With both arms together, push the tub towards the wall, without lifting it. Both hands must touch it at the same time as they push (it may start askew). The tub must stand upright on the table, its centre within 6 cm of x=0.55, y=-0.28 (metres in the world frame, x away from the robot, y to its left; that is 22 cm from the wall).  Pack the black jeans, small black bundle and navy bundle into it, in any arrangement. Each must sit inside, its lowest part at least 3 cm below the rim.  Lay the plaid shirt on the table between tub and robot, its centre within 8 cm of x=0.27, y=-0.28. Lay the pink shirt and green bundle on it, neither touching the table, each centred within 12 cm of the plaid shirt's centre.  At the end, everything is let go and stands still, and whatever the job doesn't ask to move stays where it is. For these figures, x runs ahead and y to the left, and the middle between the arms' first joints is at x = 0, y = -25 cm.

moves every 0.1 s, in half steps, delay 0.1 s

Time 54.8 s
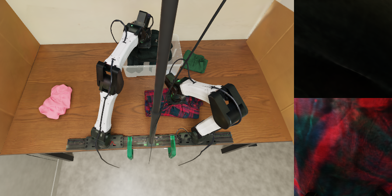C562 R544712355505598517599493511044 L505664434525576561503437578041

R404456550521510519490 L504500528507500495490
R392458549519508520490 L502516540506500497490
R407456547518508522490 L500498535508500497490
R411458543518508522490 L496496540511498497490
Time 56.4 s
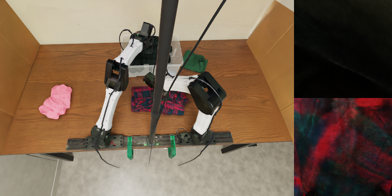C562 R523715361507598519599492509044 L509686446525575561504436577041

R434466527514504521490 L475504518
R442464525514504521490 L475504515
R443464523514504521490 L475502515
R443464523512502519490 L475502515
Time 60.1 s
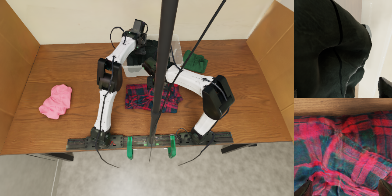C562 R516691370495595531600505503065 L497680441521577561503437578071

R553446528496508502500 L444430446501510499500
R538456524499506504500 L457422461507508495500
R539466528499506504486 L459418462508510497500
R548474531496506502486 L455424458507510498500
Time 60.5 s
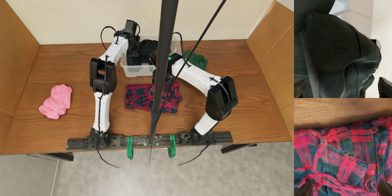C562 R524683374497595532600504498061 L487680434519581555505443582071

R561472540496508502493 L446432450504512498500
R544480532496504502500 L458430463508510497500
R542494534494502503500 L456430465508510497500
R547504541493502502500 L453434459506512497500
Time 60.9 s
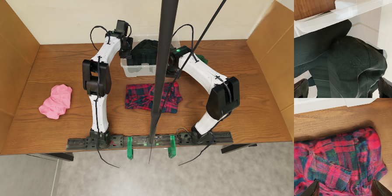C562 R533677380499595532600504492052 L476678428518584551507447585071

R560510550492506500500 L447436451504512498500
R544518538490504499500 L459434465508510497500
R542526537487502499500 L459434465510510498500
R547526541489502500500 L455438461507512498500
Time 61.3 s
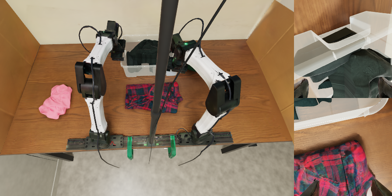C562 R542675387500594533599504487052 L466677421518587545509453588071

R559526552490506502500 L446442453506512500500
R545526539490504502500 L458440466508510500500
R543526542490502502500 L458440466508512500500
R546526545490502502500 L453444462507512501500
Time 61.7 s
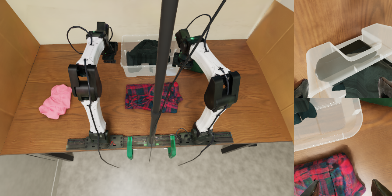C562 R550675395503595532598503483052 L455677414517590540511458590071

R557528553490506502500 L447444457507512501500
R545530539490504502500 L456444468510510501500
R545530539490504502500 L458444466510512501500
R550528543489504503500 L453448462507512501500
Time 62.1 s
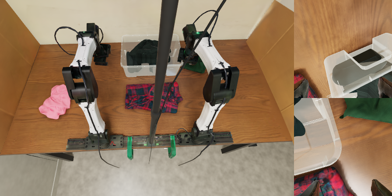C562 R559676403505595531598502479052 L445676408516592535513463592071

R560528553489506503500 L447450457507512501500
R547532541490504502500 L456450471511510502500
R545532539492504503500 L458452469510512504500
R550530543492504503500 L455456464507512504500
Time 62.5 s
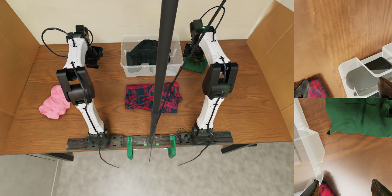C562 R567676410507595530597501475052 L435676401515594529515468594071

R562532554490506505500 L446456458506512503500
R550536541489506503500 L455454472510510504500
R547538541490504505500 L455454475512510505500
R550534543490506505500 L449456472512512505500
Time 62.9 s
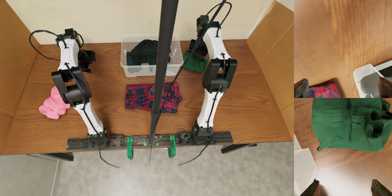C562 R576676418508596528596500471052 L425677394515596523517475595071

R562534554493508505500 L442458465507512507500
R551538542492506503500 L451458476512510508500
R529540522492502503500 L450460481512510508500
R509534508493500505500 L442464477510510510500
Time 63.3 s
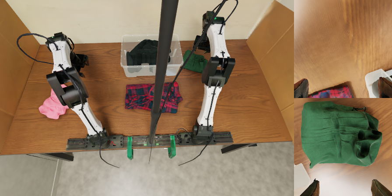C562 R584677425510596527594500467052 L416678387515597518520479596071

R503530503493500505500 L434468471506510511500
R504530501493500505500 L443468482509510511500
R504532501492500506500 L441474484508510512500
R503534500492500506500 L435482478503510511500
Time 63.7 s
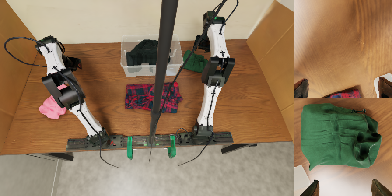C562 R584677426510596527595500467052 L407677381514598516522481596071

R503530500493500505500 L427488473500510511500
R503520500 L437486483502508513500
R501512499 L437486483502510513500
R500508500 L431484477501510514500
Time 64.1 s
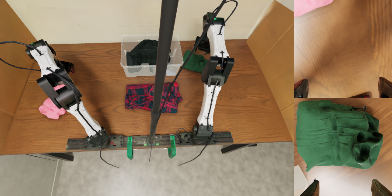C562 R585680426509596525594500467052 L397679375512599512524486596071

R500508500 L422488472499510513500
R499506499 L435486478501508514500
R499504499 L434488480501510514500
R501504499 L430486476499510513500
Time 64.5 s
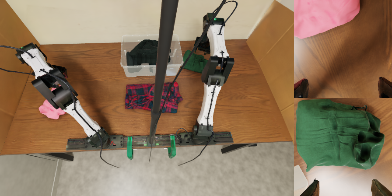C562 R585680426508597524594500467052 L387681369510599507526490596071

R501504499 L424490473498510514500
L433490476499508513500
L441486481499508513500
L449482488502508513500
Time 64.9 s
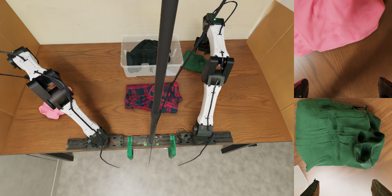C562 R585681426508597524595500467052 L378683363508600502528495596071

L452482491502508513500
L456484492502506513500
L462484494502504510500
L467482497502504510500
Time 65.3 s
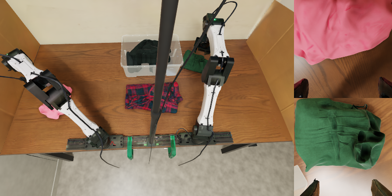C562 R585681426508597524594500467052 L372684360507600500531498595071

L470480500503504511500
L472480501505504510500
L470478503505502510500
L469480501505502510500
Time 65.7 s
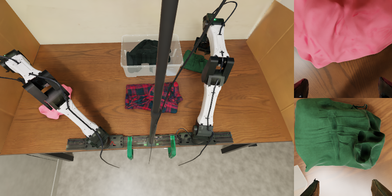C562 R585681426508597524594500467052 L369685358506600498532500595071

L475480501505502510500
L482478505505502510500
L483478509506502508500
L485478510506502508500
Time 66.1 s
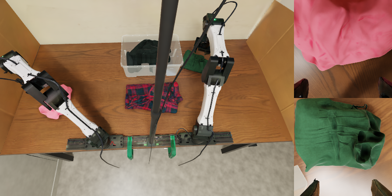C562 R585681426508597524594500467052 L367685357505600497532501595071

L486478512506502508500
L488478510506500508500
L490482507506500508500
L495486506504500504500
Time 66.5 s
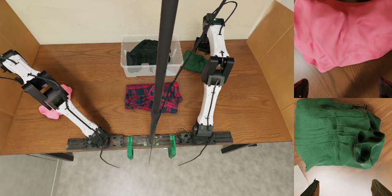C562 R585681426508597524594500467052 L366684358504600498532501595071

L497488503
L497488503
L499494501
L500494500
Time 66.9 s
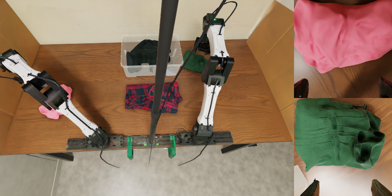C562 R585681426508597524594500467052 L366683358502600499532500595071

L501494499
L500494500
L500494500
L501496501
L501496501
L503496500
L503496500
L503496500
R502524515 L503526500
R505548532503498500500 L503556500501502501500
R506568538 L510576495
R505596530492496500500 L514590491494502495500
R504608525489496500500 L514592491494502495500
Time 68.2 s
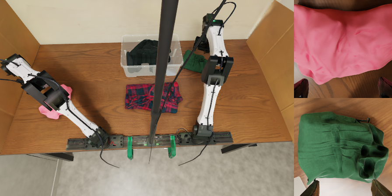C562 R586685432509595529595501468052 L365691359500600501533499594072

R504602523490496502500 L514588494496502496500
R502576513490498502500 L514566494495502493500
R500568503493498502500 L514558494495502493500
R499560501 L510558495497502494500
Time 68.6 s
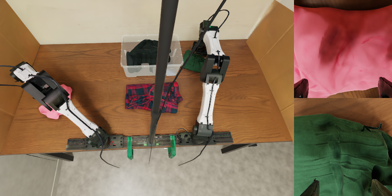C562 R587698435508596526595500469052 L365701358499600501533499594072

R497552494493498502500 L515560492495502493500
R497540494 L515560492494502492500
R499536499 L515556492494502492500
R498542496 L514556494494502492500
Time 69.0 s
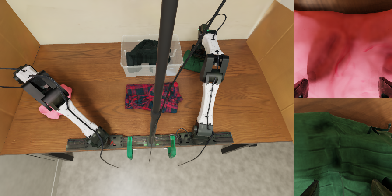C562 R587704436508596526595500470052 L365705359498600502534498594072

R498534496 L517552491493500490500
R498530496 L517554491493500490500
R500532497 L517556491493500490500
R498538496 L517560491491500489500
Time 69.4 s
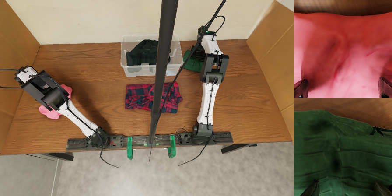C562 R587706436508596526595500470052 L365707359497600503534498594072

R498538496 L517562491491500489500
R498536496 L517562491491500489500
R497530494 L518556489491500489500
R497526494 L519552491491500489500
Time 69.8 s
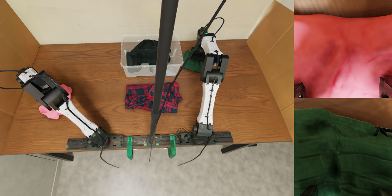C562 R587709436508596526595500470052 L364709359497600503534498594072

R498524496 L518548489491500489500
R498524496 L518548489491500489500
R498524496 L518548489491500489500
R498522496 L518548489491500489500
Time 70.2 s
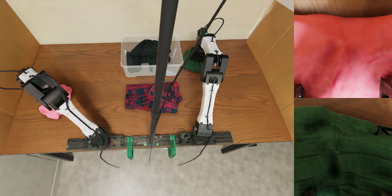C562 R587709435508596525595500470052 L365710359497600503534498594072

R498516496 L515540490493500490500
R499508499 L508522494497500494500
R499504499 L504510498
L504510498
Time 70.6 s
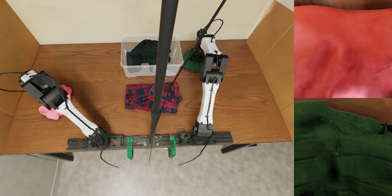C562 R587711435507597524595500470052 L366714358501600500534500594072

L504510498
L504510498
L504508498
L503508497
L503508497
L503508497
L504508498
L503508497
L503508497
L503506497
R500502500500500500460 L503508497499500499460
R500502500500500500460 L503508497499500499460
R499504499500500500463 L504508496496500499460
R499502499500500500466 L504508496496500499460
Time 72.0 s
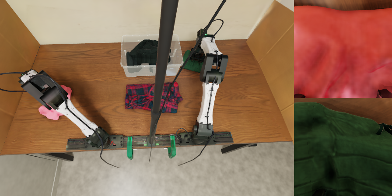C562 R587711435507597524595501470034 L366714358501600501534498594049

R499504499499500499466 L503508494496500499460
R499502499499500499467 L501508493496500499460
L501506493
L503506494
L503506494
L501506493
L501506493
L501506493
L503506494
L503508494
L501506493
L501506493
L501506493
L503506494
L503506494
R502476518508500500490 L492492500500502503490
R503452538517498499490 L482478508503504508490
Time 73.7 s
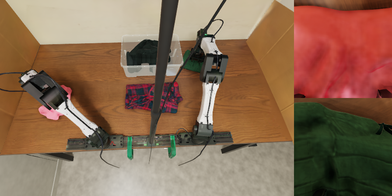C562 R587711435507597524595501470034 L366714358501600501534498594049

R503442541521496498490 L479472511505506510490
R503416541523494499490 L471454520506510514490
R503390541524492498490 L459436527511514518490
R503366508521490498490 L460416526511516518490
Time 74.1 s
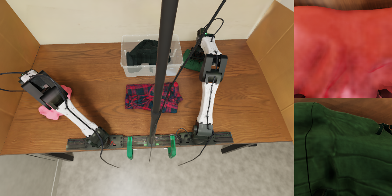C562 R587710437507597525596501471034 L366714359501600502536498593049

R506354473520488496490 L465396523509518517490
R508362442517486497490 L480390519509518517490
R510366463521490498490 L480406519511514518490
R514374464525490496490 L487402517511514518490
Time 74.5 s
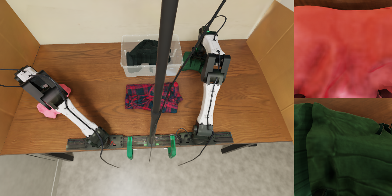C562 R587703430506597523597500475034 L364709360501600502542498591049

R512390451524490498490 L494386521511518518490
R510402454518492498490 L491384524514516521490
R511398456521492498490 L505384527515518522490
R512402446521492498490 L525386526514518521490
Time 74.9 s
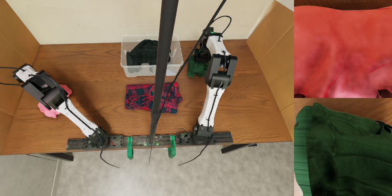C562 R588698421505597523598500478034 L366705359503600500547499588049

R510406427520492499490 L545388522511520518490
R511408450524492498490 L542404517510518515490
R504412452524490498490 L546418510508516512490
R496420442521490498490 L551426507506516511490
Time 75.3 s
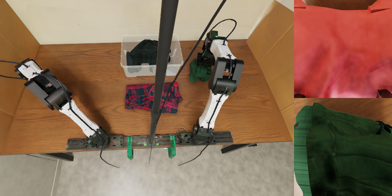C562 R589694409504597522598500481034 L373698361501600501554498584049

R492424427517488499490 L563424506506518511490
R497424448518490498490 L547424511508516512490
R481426455521490498490 L547426508510516512490
R464436450518490498490 L551432507509514511490
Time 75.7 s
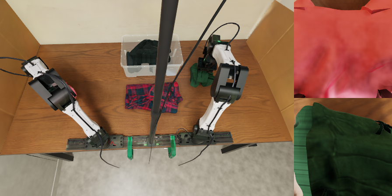C562 R587691398503598522599500485034 L382696361503600499561499580049

R448440441517490499490 L564434505507516510490
R453438459517490499490 L550434508509512511490
R444442467517492499490 L550436505509510511490
R437448468516494501490 L553440505509510511490
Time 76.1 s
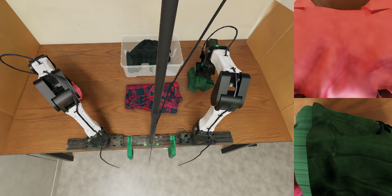C562 R581689388502598521600500490034 L391694361505600497566499575049

R424452462513494501490 L562440503507510510490
R442452471514498499490 L550442505510506510490
R441452475517500499490 L548442504512506511490
R437454474517500499490 L553446505512508511490
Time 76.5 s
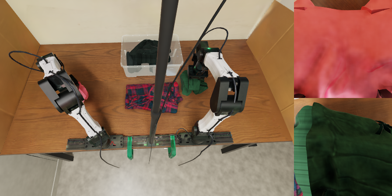C562 R570689382500598518600501496034 L401693361506600495571500570049

R425454469517498499490 L563446509512510511490
R447454481518502501490 L544446508512506511490
R450454484518502501490 L543448507513506509490
R444456481517502499490 L548450507513508509490
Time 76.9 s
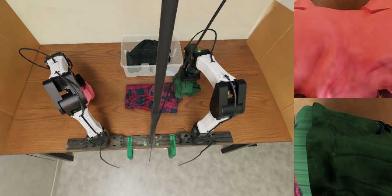C562 R558688378499598518600501500034 L410692361505600494576500565049

R425456475517500502490 L561450510513512509490
R450456484519502504490 L543450510513506509490
R451454485519504504490 L541450508513506509490
R444454481519502504490 L548452507514506508490
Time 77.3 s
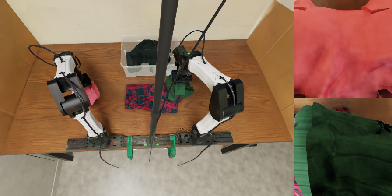C562 R548688374500598517600500503034 L418691362504600493580500560049

R424454476519498504490 L563452506513510507490
R447452489520502505490 L544450505514506508490
R447458492519504506490 L544452508514506508490
R440464494520502505490 L553454508513506507490
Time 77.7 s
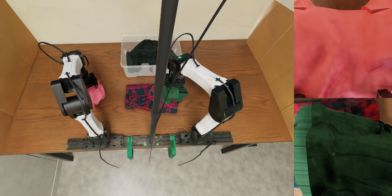C562 R538688368501599517600498507034 L426691363504600493584501555049

R422470487517498505490 L563454509514510505490
R450496489513502504490 L571452509514512505490
R481516494511506502490 L580452508514512505490
R501514499510508501490 L564452507516510504490
